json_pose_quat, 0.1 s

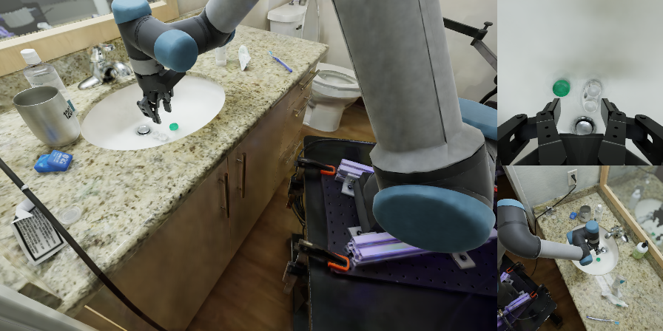R 627 -237 -54, 5 -14 -99, 23 96 -12, 49. Camera 297 349 372, 7 -69 -72, -99 -13 4
{"arm": {"position": [0.627, -0.237, -0.054], "rotation": [0.032, 0.115, 0.991, -0.066], "gripper": 0.049}}

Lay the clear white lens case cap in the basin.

{"arm": {"position": [0.611, -0.137, 0.025], "rotation": [0.051, -0.050, 0.997, -0.019]}}
